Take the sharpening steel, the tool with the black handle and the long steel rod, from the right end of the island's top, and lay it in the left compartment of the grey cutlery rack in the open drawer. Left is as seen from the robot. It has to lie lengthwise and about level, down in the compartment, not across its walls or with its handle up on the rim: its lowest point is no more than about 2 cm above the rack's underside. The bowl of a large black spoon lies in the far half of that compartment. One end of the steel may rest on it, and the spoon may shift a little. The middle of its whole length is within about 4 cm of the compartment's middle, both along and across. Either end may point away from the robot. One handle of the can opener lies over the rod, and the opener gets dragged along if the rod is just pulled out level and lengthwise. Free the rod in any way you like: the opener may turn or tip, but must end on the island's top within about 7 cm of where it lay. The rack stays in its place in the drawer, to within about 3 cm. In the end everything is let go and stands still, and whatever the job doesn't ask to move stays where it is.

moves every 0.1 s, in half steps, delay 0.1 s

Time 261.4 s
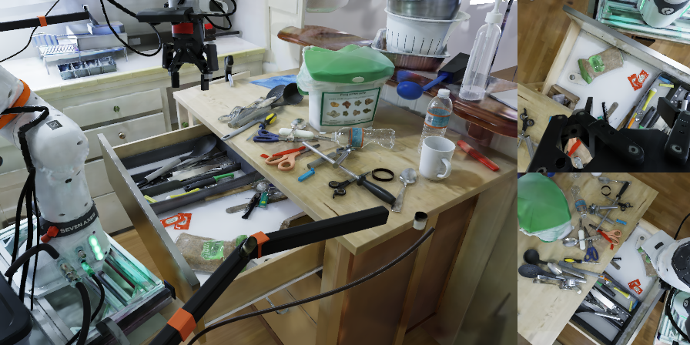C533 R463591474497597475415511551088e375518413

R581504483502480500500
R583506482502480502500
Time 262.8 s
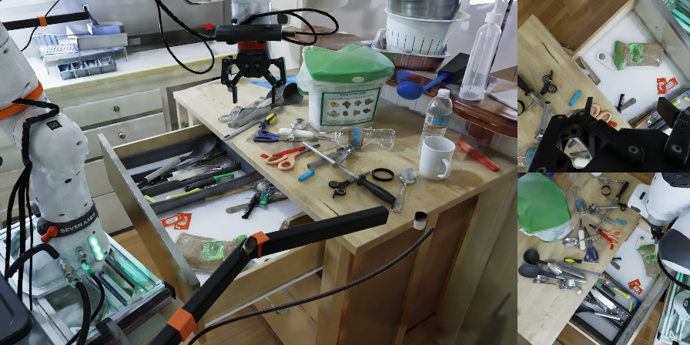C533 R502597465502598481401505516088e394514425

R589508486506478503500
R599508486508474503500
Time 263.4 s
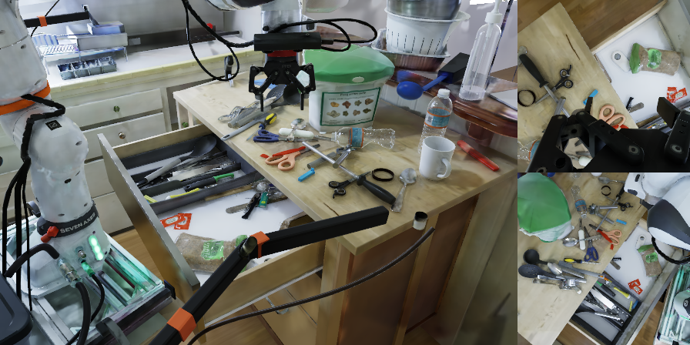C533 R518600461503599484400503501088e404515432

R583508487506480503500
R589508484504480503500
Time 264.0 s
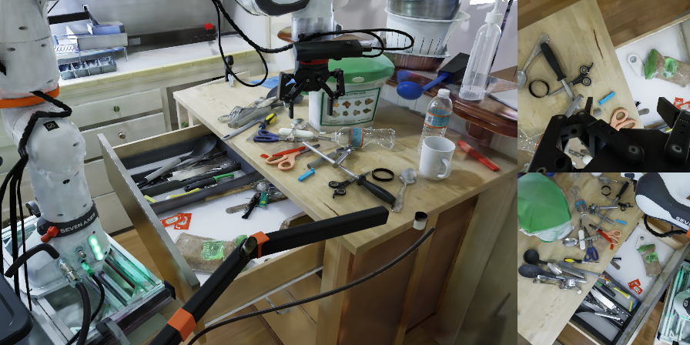C533 R535602458503599488401501485088e416518440

R595508485506476503500
R605510483506472503500
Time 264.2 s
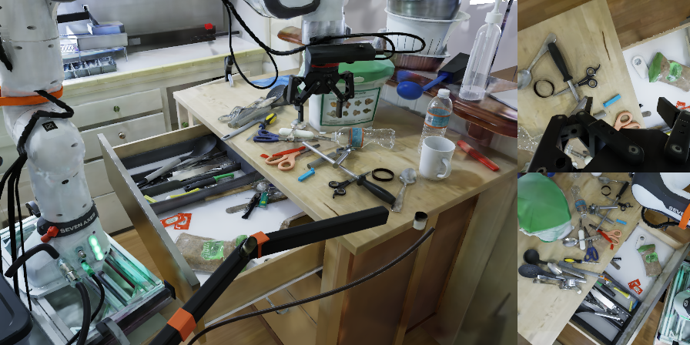C533 R540603456503599490402501481088e420520443

R583508486504480503500
R585510484504480503500
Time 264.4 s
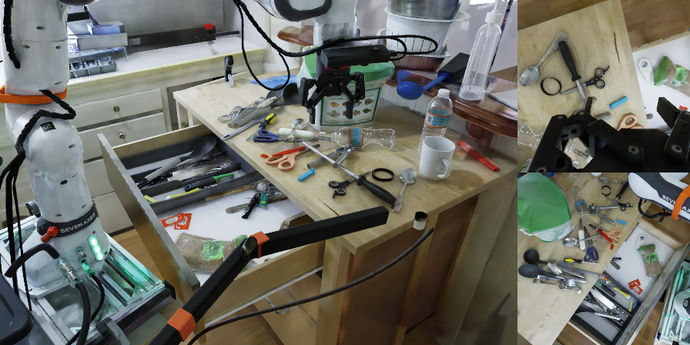C533 R546604455503600491403501475088e425522445

R587508486503476505500
R591506485505474505500
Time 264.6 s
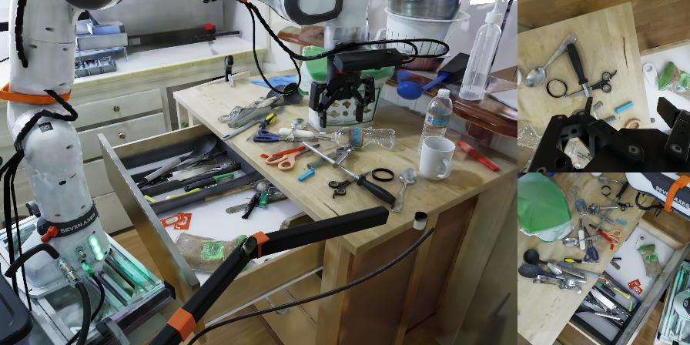C533 R552605454504600492404501470088e430525447

R577504487505480505500
R570506490503482505500
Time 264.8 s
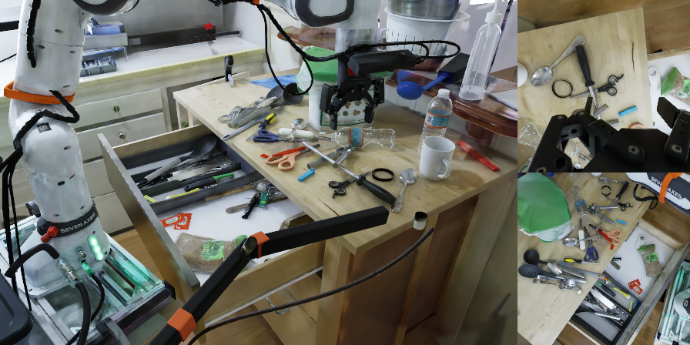C533 R557606452504600493406501465088e435528448

R563506495503482505500
R557504498503484505500
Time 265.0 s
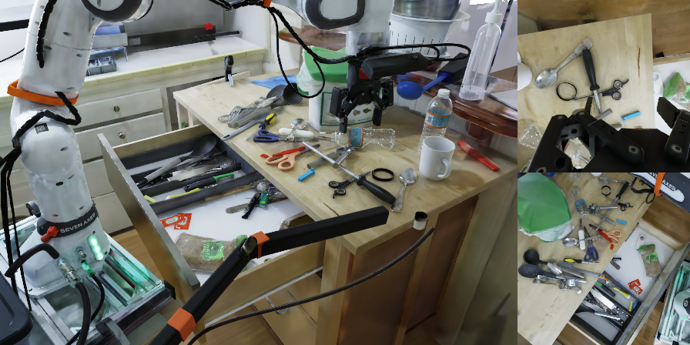C533 R562607451503600494408500462088e439531449

R551502499505486505500
R544502500506488503500
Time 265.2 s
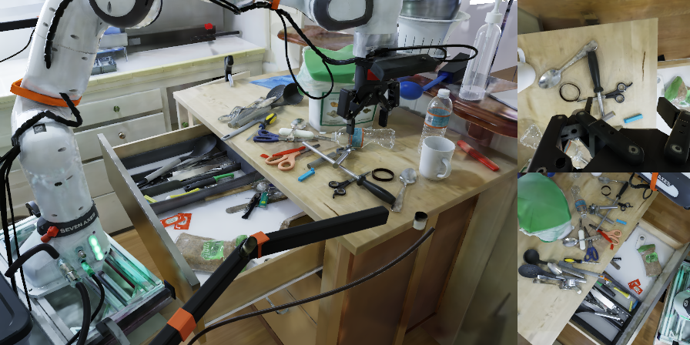C533 R565607450503600494409500459088e443534449

R538500499506488503500
R532500501504490503500
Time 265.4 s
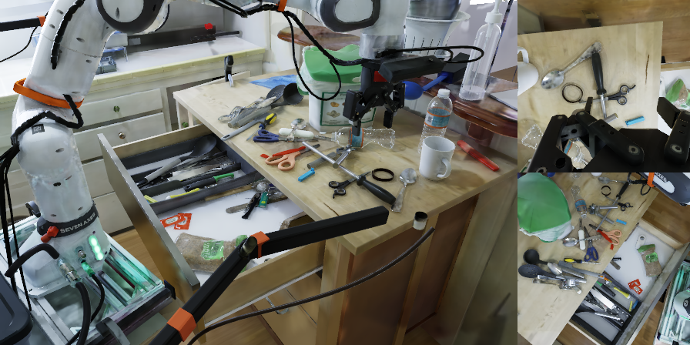C533 R568608450502600494410500456088e446537449

R528498502504490503500
R526498502506492503500
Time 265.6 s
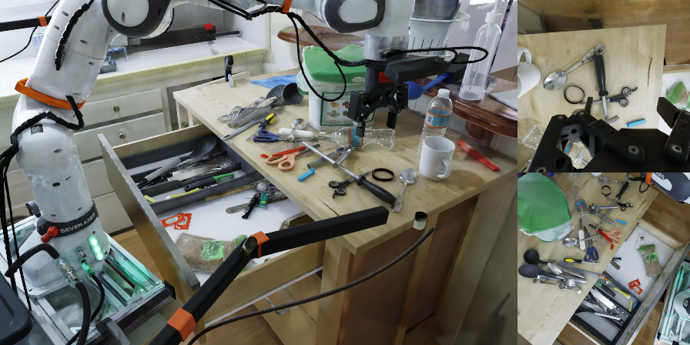C533 R570608449502600494411499454088e448539449

R526498502506492503500
R520498501506494503500
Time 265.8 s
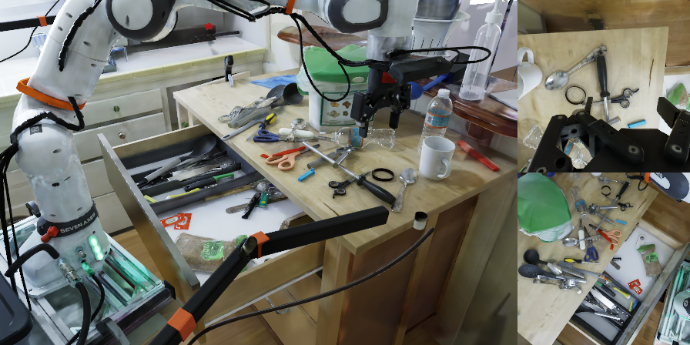C533 R571608449502600495411499454088e449540449

R514498502504494503500
R509498505504496503500
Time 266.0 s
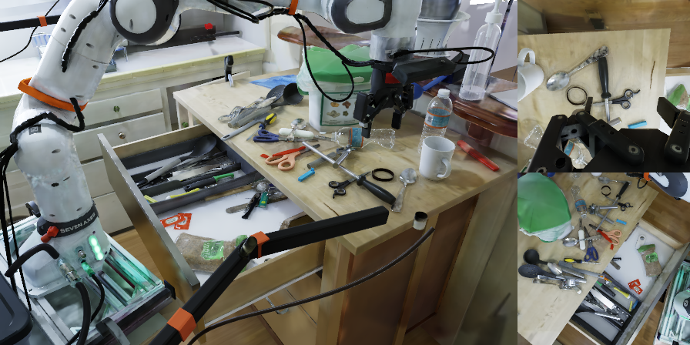C533 R572608449502600495412499453088e450541449

R505498507504496501500
R505496507506496501500
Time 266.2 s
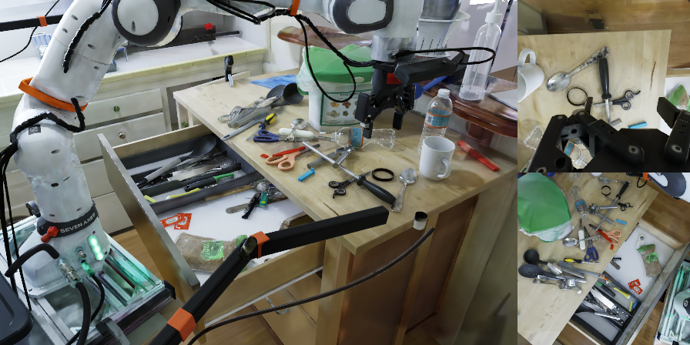C533 R573608449502600495412499452088e451542449

R503496505506496501500
R504496503
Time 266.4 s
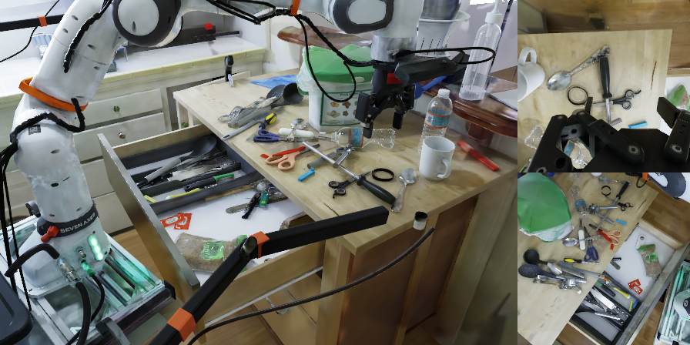C533 R573608449502600495412499452088e451542448

hold
hold
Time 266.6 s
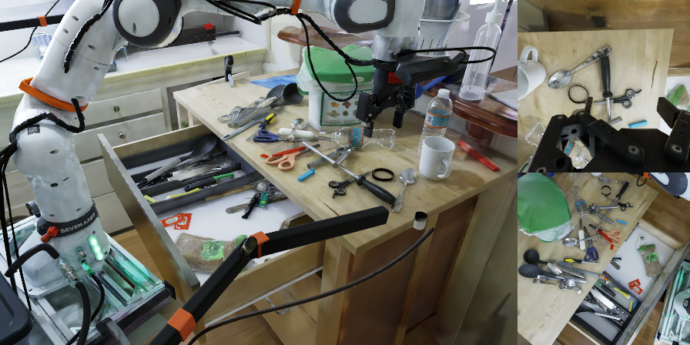C533 R573608449502600497413500451088e452542448

hold
hold
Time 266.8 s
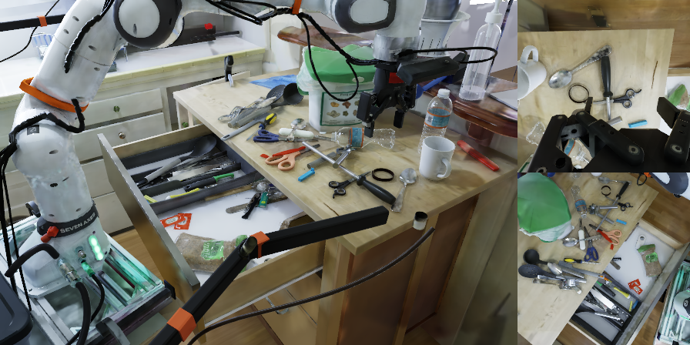C533 R574608449502600497413500451088e452542448

hold
hold
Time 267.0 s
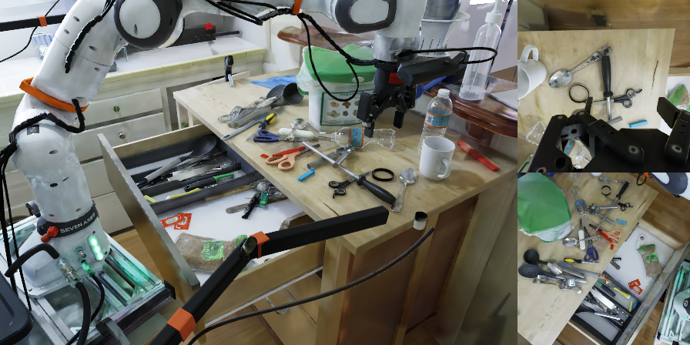C533 R574608450501600497413500451088e452543448

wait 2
R502530502496498499466
R507558505494496497466
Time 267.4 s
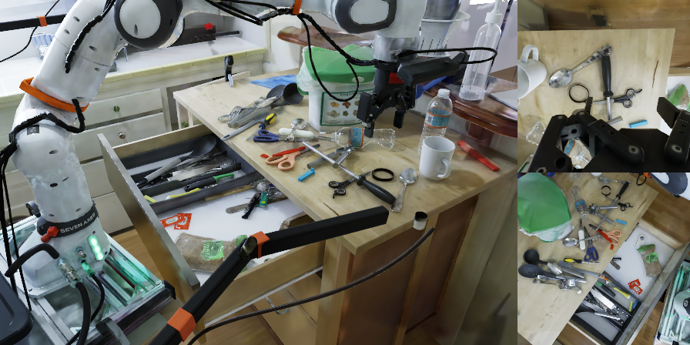C533 R574608450501600497413500451085e452543448

R511578508492494497470
R515596508489492494480
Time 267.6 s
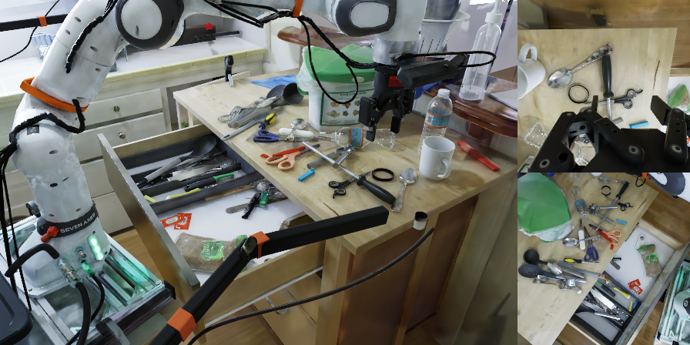C533 R574613451501600497413500450065e453544448

R515602508487492492489
R513596506487490492500
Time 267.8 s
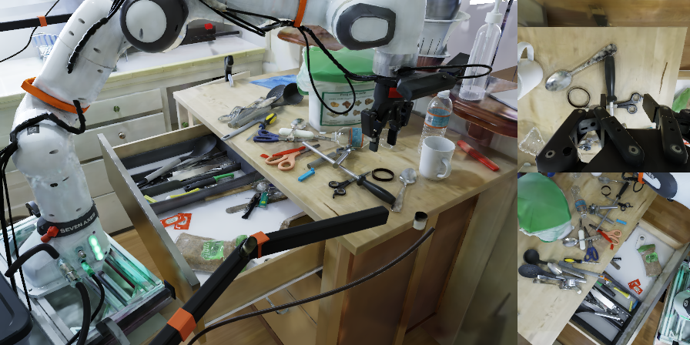C533 R576620452502600496414500449055e454546450

R509594505487490492500
R508590503487490492500
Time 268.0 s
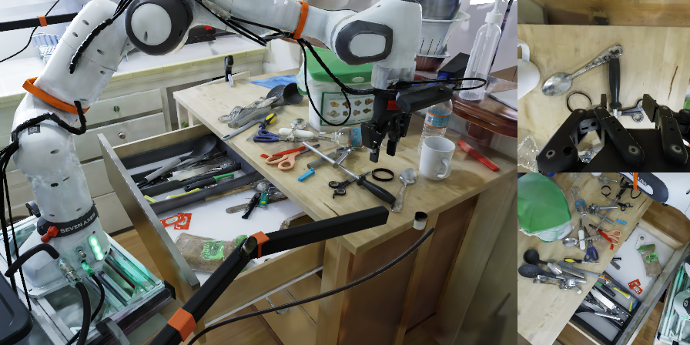C533 R577626452503600494415499447054e455547451

R508582501487492492500
R504574499489494492500
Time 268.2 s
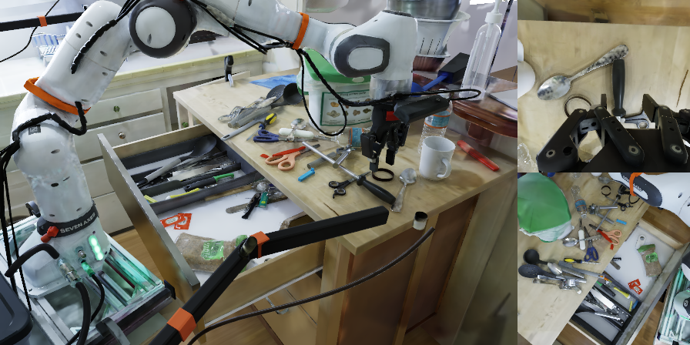C533 R578633453504600492416499446054e456549452

R500564498491494495500
R499552496493496495500
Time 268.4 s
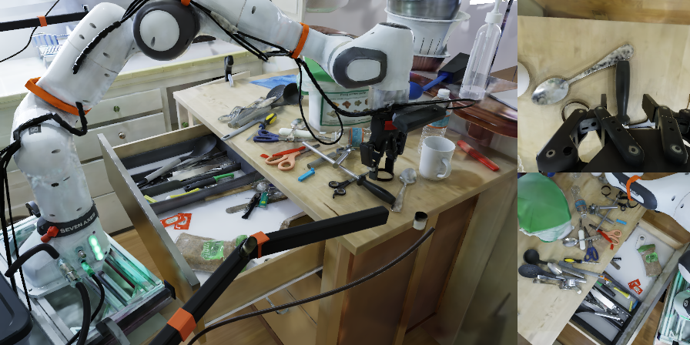C533 R578639453505599491417499445054e456550453

R497532495495498495500
R497526495495498495500
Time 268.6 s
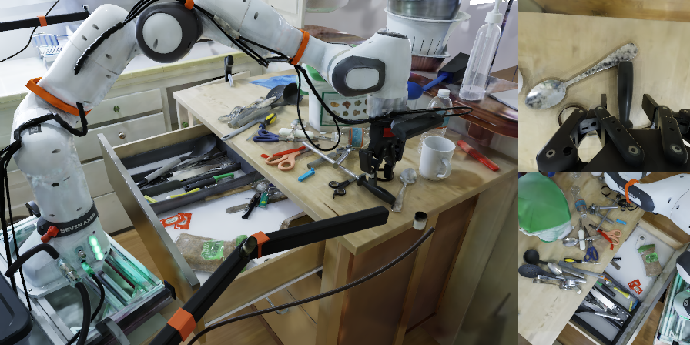C533 R579643453505599490417499445054e457551453

R497522495497498495500
R496522497497498495500
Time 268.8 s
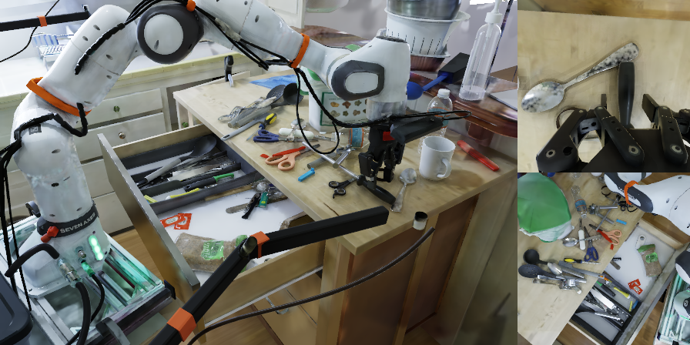C533 R579645453505599490417499445054e457552453

R496522497497498495500
R496522497497498495500
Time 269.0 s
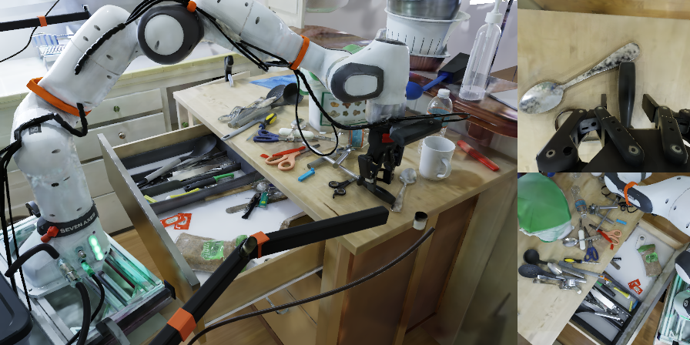C533 R579646453506599490417499445054e458552453

R496522497
R496522497
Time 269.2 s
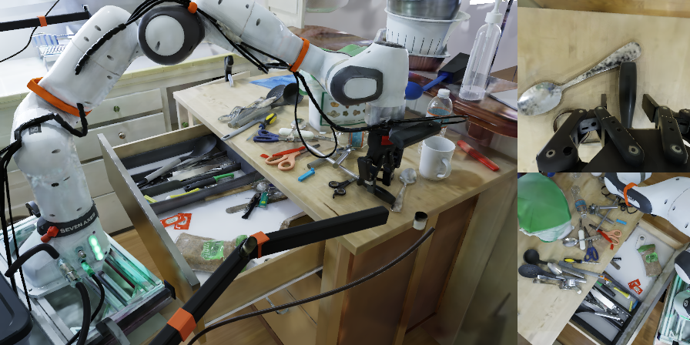C533 R578647453506599490417499444054e458552453

R498516498
R498512498
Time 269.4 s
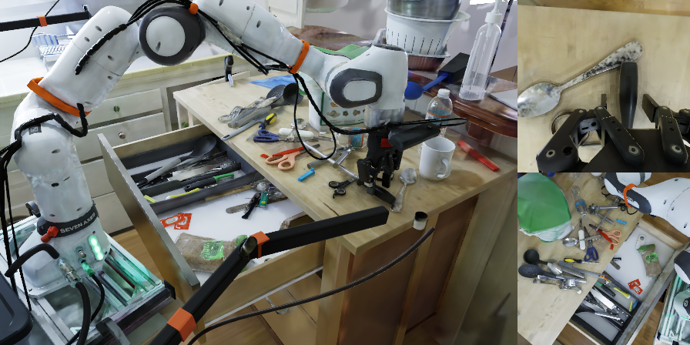C533 R578649453506599490417499444054e458553454

R498506498
R499502496
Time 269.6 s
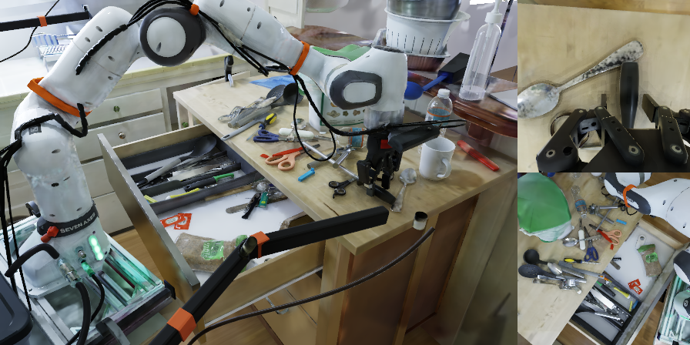C533 R578650453506599490417499444054e458553454

R499502496
R499502496
